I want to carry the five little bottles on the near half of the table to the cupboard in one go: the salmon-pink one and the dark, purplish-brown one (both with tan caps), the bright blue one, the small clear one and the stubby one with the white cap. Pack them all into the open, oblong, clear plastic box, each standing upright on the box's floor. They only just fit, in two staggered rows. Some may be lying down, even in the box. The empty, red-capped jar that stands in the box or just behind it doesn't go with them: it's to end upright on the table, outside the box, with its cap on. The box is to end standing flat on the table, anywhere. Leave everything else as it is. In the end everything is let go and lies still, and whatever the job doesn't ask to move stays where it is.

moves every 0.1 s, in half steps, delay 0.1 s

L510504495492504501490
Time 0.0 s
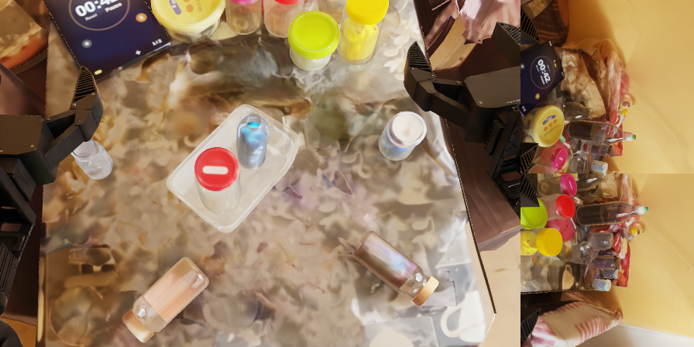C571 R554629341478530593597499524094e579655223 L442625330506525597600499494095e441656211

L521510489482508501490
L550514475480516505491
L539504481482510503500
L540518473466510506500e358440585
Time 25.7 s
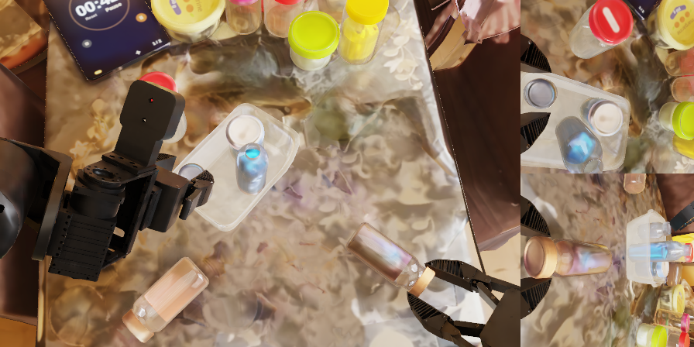C571 R551673275432553550560501580043e639583203 L476663308525583550590500456043e388605240

R448394535493458482490 L478494402529522482500
R451404537497452478490 L476506384525522482500
R451412537500448476490e516502615 L476514378521520483500
R453418539500448474490e508500649 L476524378517520483500
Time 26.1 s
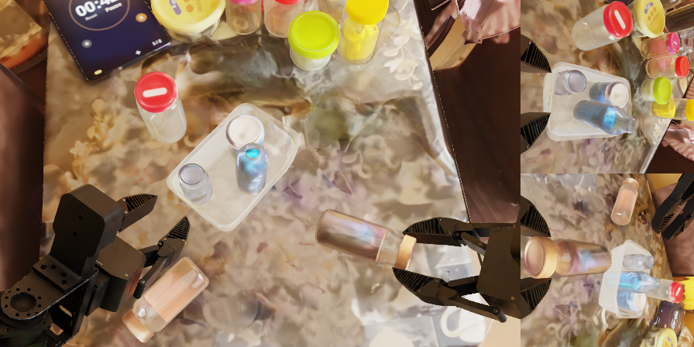C571 R541655280429566523533503594043e639580211 L471660291544564563581502442043e377591212

R453420541502448474490 L476528384515520481500
R453424545506450474490 L474534406511516481500
R453428545506452474490 L475534428511514483500
R451432541506450474490 L481526455509508491500
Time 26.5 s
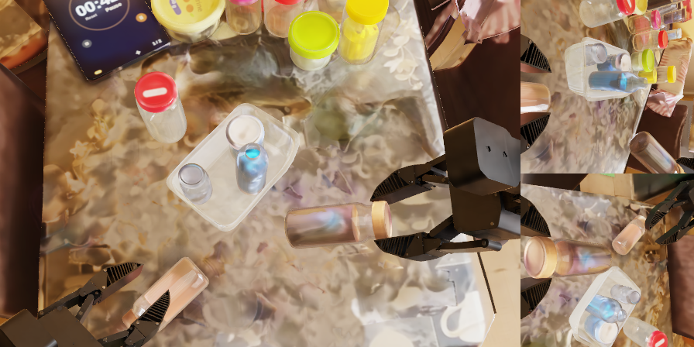C571 R532640286440580496495502600043e636579243 L468663271561546564572501431043e377578199

R449436541510450475490 L486524471502504496500
R449442539512452477490 L495510488
R449444539512450477490 L498506496
R449452537514450477490
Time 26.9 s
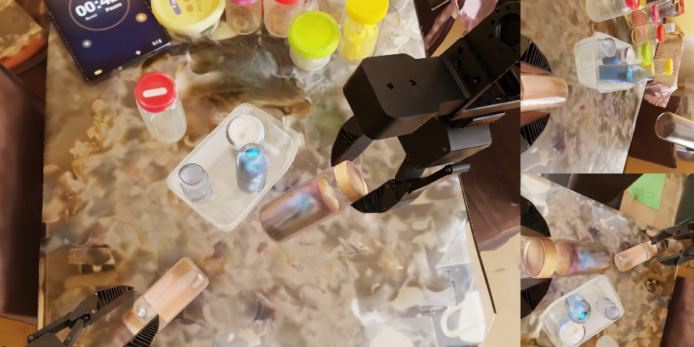C571 R522627294461590482458500591043e621572270 L465666266565543563570500428043e377579198

R449456537516450477490
R452460533517450479490e414468554
R452464535519452481490e417470543
R452470533521450483490
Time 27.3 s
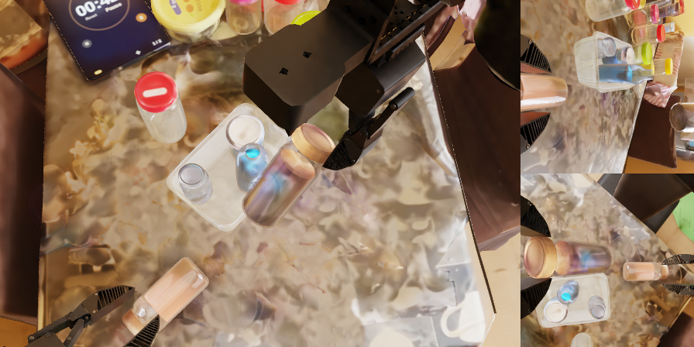C571 R512619301484597483427500568043e602563284 L465666266565542563570500428043e377579198

R454472535523450484490
R456478533525450488490
R456484531527450490490
R460490529527450492490e450464503
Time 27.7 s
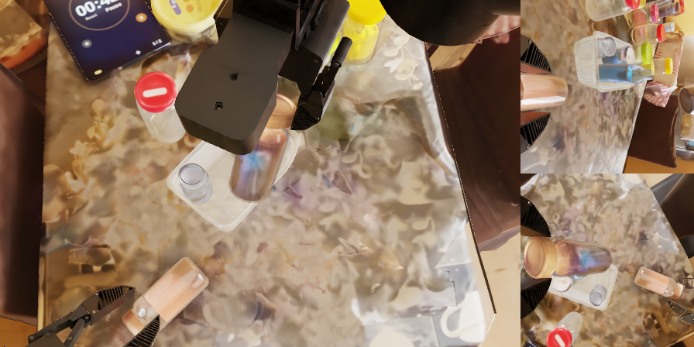C571 R502613307499600498407499536043e588557289 L465666266565542563570500428043e377580199

R460494527526450494490e456464499
R466500530528450496490
R464508526528450498490
R466516522526450502490
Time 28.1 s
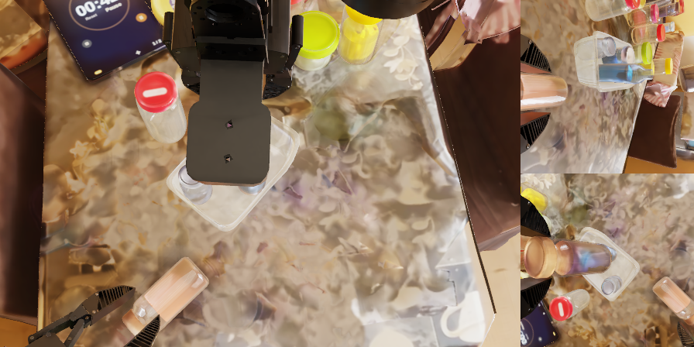C571 R494612313499598520400500497043e580553289 L465666266565542563570500428043e377580199

R469522518526448504490
R475532516526450508490
R475538510523450510490
R482560507518456507490
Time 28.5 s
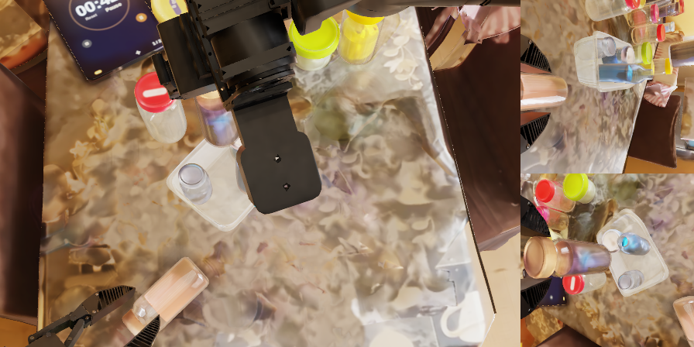C571 R487617318483591537408500460043e580555290 L465666266565542563570500428043e377580199

R484576505513464509490
R494574500506480504490
R500564496500494500490
R498534496
